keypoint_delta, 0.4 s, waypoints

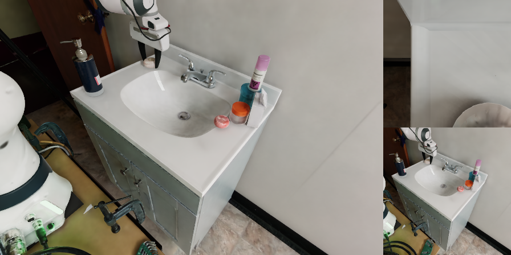R -161 436 830, 0 100 1, 78 0 -62, 67. Camera 453, 4 72 70, 100 -5 0

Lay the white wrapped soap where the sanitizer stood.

R501502500532501472468499523
